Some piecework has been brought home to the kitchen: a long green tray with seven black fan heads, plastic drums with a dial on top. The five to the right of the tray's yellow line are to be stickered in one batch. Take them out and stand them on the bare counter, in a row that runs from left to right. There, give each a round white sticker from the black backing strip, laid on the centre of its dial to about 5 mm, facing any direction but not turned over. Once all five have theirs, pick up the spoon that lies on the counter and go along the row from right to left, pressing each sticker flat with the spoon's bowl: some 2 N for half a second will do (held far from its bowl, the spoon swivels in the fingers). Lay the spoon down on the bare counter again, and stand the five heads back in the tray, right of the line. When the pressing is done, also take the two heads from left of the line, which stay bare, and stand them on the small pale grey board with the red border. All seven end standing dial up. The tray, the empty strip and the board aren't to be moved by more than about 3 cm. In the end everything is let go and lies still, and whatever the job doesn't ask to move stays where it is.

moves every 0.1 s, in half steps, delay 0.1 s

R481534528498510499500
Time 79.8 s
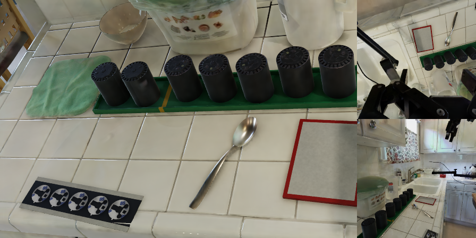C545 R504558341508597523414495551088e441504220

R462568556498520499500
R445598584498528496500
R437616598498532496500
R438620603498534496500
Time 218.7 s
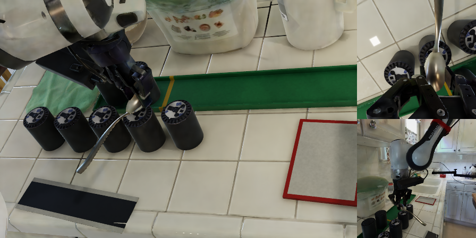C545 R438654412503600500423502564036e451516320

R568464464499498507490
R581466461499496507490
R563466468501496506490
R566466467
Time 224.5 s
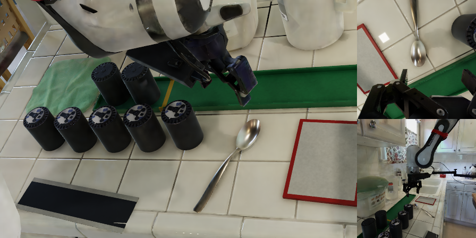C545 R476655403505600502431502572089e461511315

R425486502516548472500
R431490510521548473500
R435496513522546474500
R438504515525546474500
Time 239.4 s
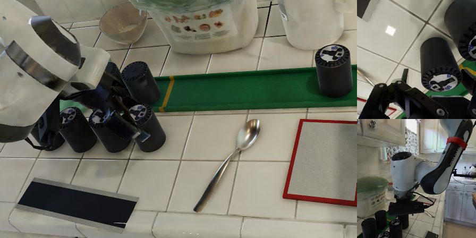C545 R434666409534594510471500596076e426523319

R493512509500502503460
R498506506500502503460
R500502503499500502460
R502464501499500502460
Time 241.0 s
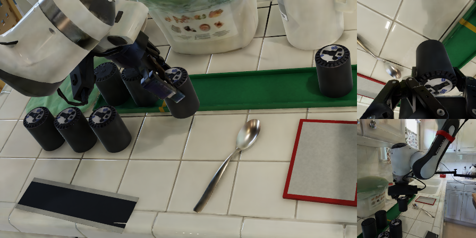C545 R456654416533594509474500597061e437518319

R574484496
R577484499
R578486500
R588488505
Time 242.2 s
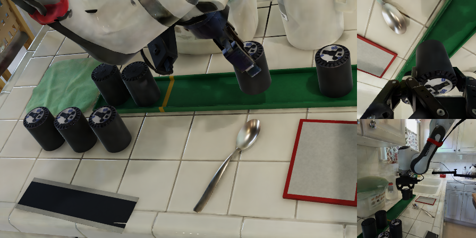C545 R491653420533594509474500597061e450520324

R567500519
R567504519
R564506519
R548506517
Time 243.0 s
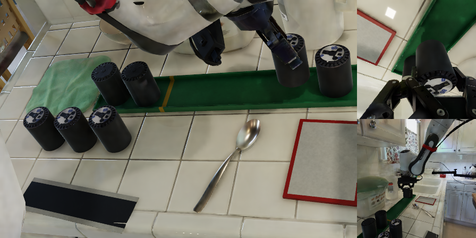C545 R508658423533594509474500596061e457526328

R502526507
R504520508
R505514506
R505512506
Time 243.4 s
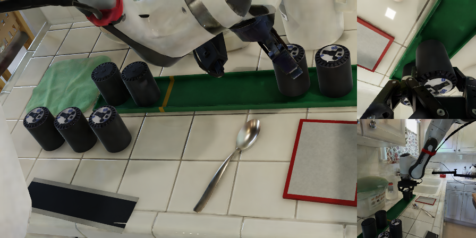C545 R507663423533594509473501596061e457529331

R504510505
R504512505
R504508505
R504506505
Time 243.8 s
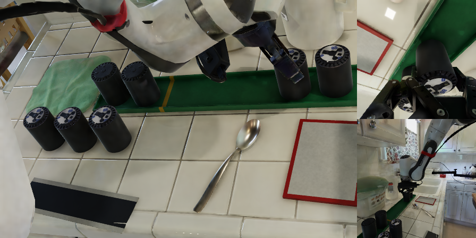C545 R507666423533594509473501596061e457531332

R504504505
R503504502
R503504502
R503504502
R503504502
R503504502
R502504501
hold
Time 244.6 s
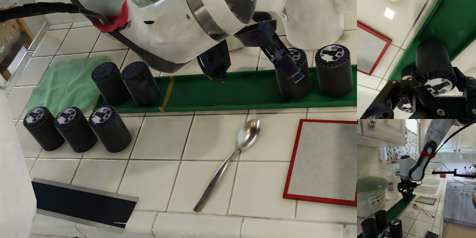C545 R508666424533594509473500596061e458531332

hold
hold
hold
hold
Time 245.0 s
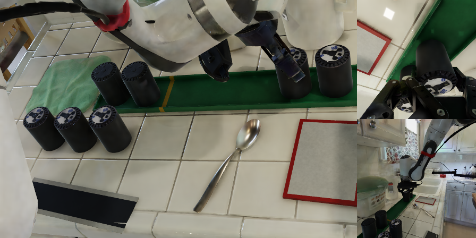C545 R508666424533594510472500596061e458531332

hold
R498502499500500500528
R498502499500500500528
R498456499500500500528
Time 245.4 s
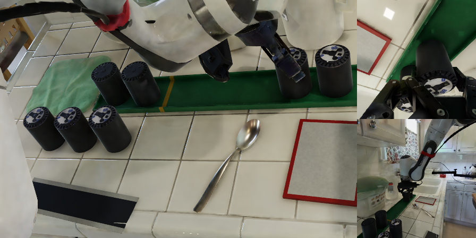C545 R508666424532594510472500596064e458531332

R501408498500500500521
R462396496500500500512
R422400483
R376426467
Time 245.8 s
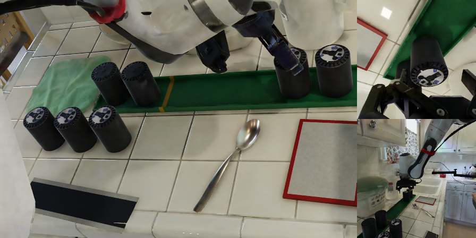C545 R506660427532594512471498596089e457529330

R346452454494504498500
R338468448495504496500
R345472446495506494500
R358470445495506494500
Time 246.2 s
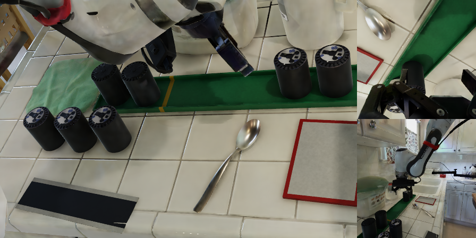C545 R479657426530595512469498595089e447524326

R366466447496506495500
R370464450498506493500
R370464452498508493500
R367464453498508493500
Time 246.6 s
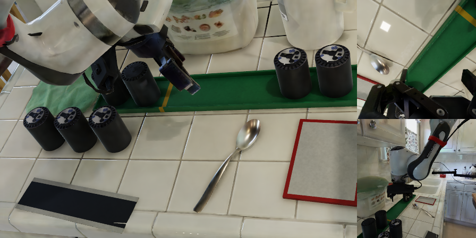C545 R458657423529595511469498595089e439522323

R366466454498506493500
R365466459498506493500
R364466463499506492500
R365476469499506492500
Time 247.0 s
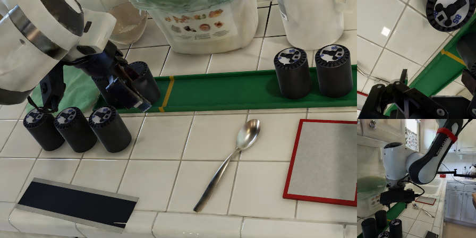C545 R435657418529595511469499595089e430522319

R367488473501506493500
R415492482501506493500
R462492491502506491500
R501488498500508490500
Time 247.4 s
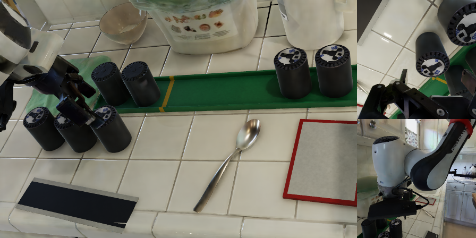C545 R413658414529595511468499595089e423523317

R517482501500508490500
R517478501501506493500
R517478501501506493500
R513478500501504493500
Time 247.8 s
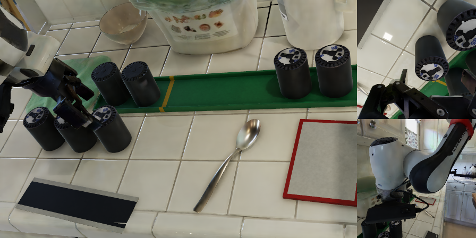C545 R414658414530595510470500595089e423524317

R510482497502504494500
R504486495
R499490492
R499494492
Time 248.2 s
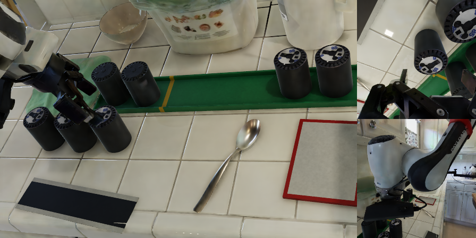C545 R415656415533594510472500596089e422524317

R499496492
R503500492
R503502492
R502502494
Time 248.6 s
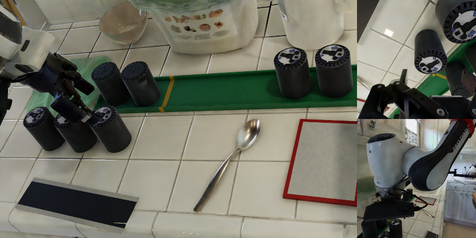C545 R415655415533594510472500596089e422524316

hold
hold
hold
hold
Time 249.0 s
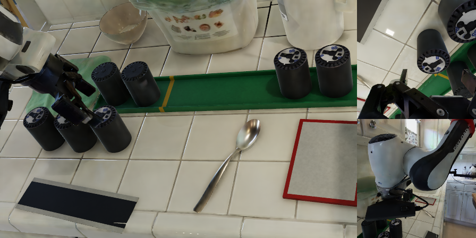C545 R415655414533594509472500596089e422523316

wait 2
R499532504
R499562504
R499588504
R498584506
R498568509
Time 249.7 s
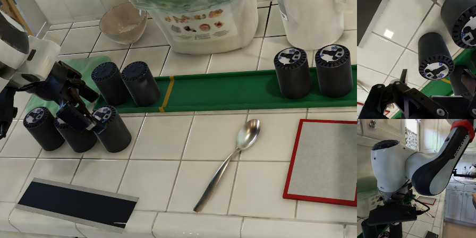C545 R415661413533594510472500596089e421525317

R495544514
R492524517
R491514518
R491512518
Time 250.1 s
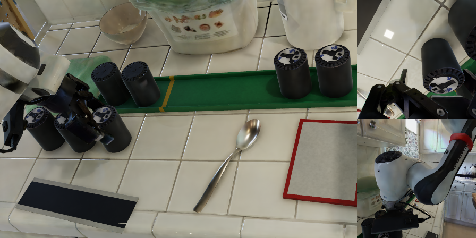C545 R416666412533594510471500596089e420528319

R492512517499500502460
R492512517499500502460
R492512514499500502460
R495510509499500502460
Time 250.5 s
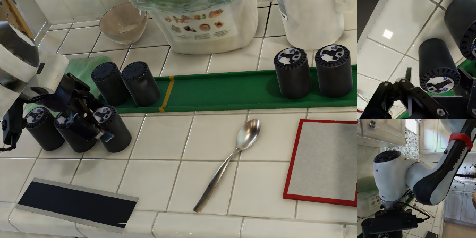C545 R415666413533594511471499596072e420529319

R498506503497502500460
R498498499497502500460
R500458497497502500460
R499420494497502500460
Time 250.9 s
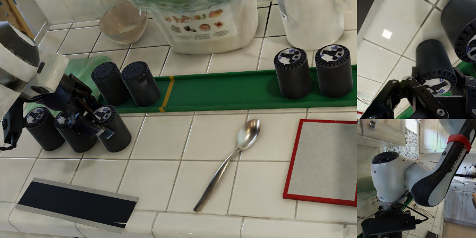C545 R415667415533594511471499596061e420529320

R527408498
R556406500
R582416498
R576442490
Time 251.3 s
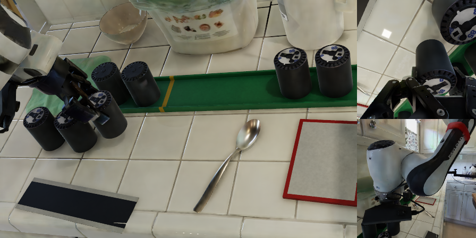C545 R418656419533594511473498596061e423526319

R582462485494496501490
R583476484494496501490
R593482488496496499490
R574482489
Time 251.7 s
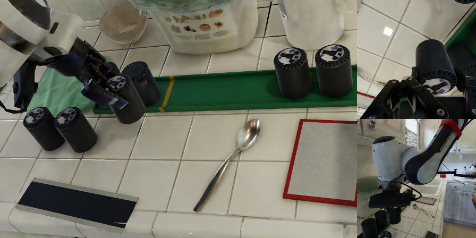C545 R431654420533594509474500597061e428523319

R576482493499494502490
R581480494499494502490
R589480496499494502490
R573480494500494503490
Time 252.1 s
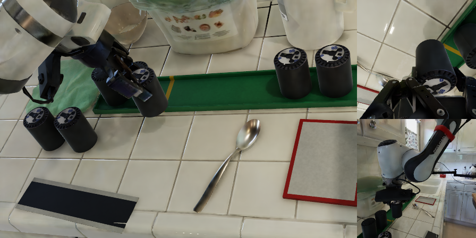C545 R442654422534594509474500597061e432523321

R575480495500494503490
R578480494499494502490
R586480496
R568480494
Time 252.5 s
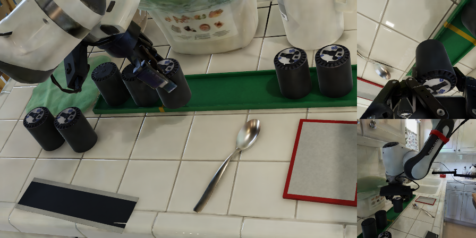C545 R453654423533594509474500597061e436522322

R572482495
R575484498
R586484501
R568486500
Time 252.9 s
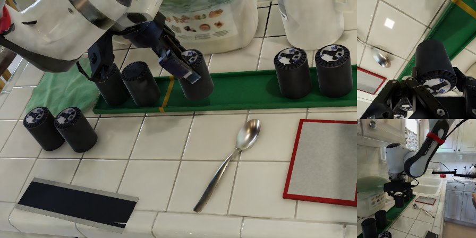C545 R464653425534594508474501596061e440522324

R572490502
R575494505
R584496509
R567498509
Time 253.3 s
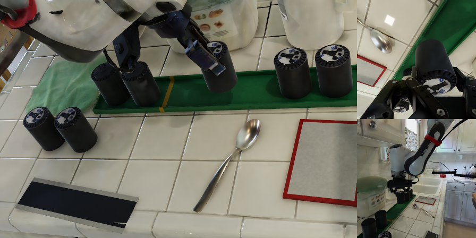C545 R476653426534594508473501596061e445522325

R567502514
R563506516
R546506516
R529524512
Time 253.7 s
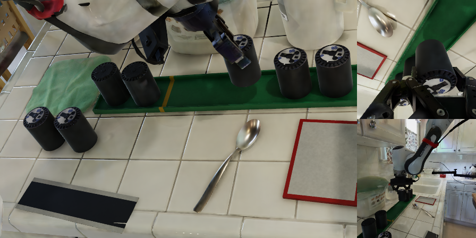C545 R487653427534594508473501596061e449524327

R508536509
R497536508
R492536507
R495530506
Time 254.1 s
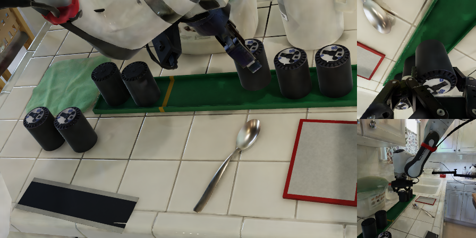C545 R490658427534594508473501596061e450527329

R498524506
R499518507
R499514507
R499512507
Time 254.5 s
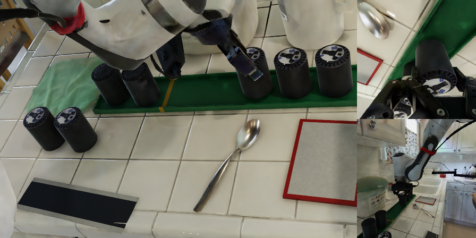C545 R490663427534594508472502596061e449530331

R498512506
R498510506
R498510506
R498504506
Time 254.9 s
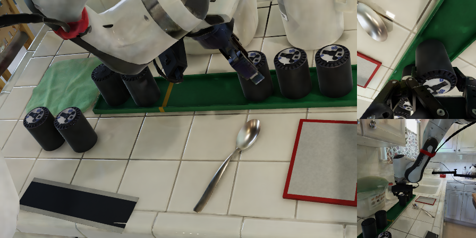C545 R490666427534594508472502596061e449532332

R498500506
R498500503
R498500503
R498500503
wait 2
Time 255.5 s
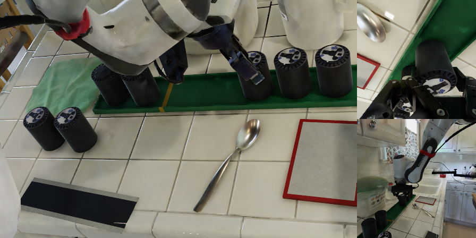C545 R490666428533594509472501596061e450532332

hold
hold
hold
hold
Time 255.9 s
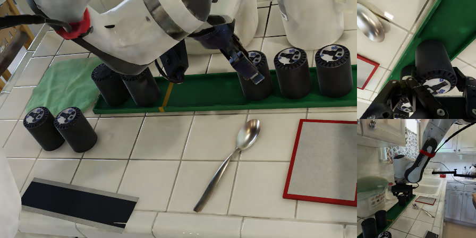C545 R490666428533594509472501596061e450532332

R498498499500500500528
R498496499500500500528
R498452499500500500528
R500406497500500500521
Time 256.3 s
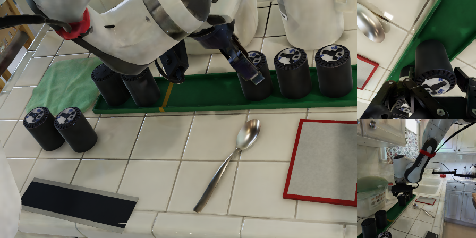C545 R490666428533594509471500596072e450531332

R466402491500500500512
R430412479
R393444465
R367472453494504498500
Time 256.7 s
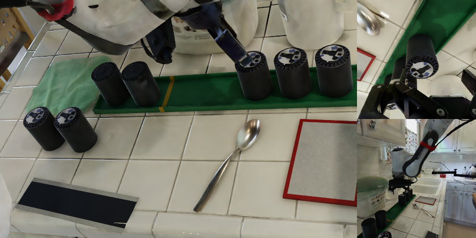C545 R482654432531594512469498595089e447526328

R360486449495506496500
R363490452495506496500
R373488455496506495500
R379484457496506495500
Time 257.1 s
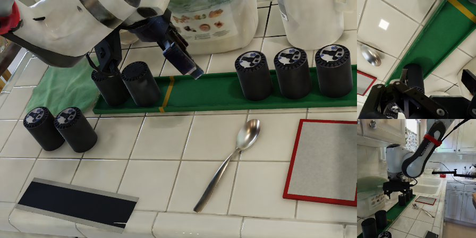C545 R461654429530595512469498595089e440524325

R381484458498506493500
R381482461498508493500
R379482464498508493500
R379482470498506493500
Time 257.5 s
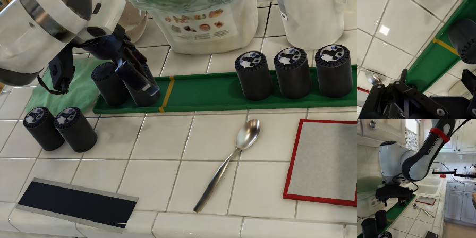C545 R437654424529595511469499595089e431524322

R380482475499506492500
R380484478499506492500
R381488481500506490500
R380494485500506490500
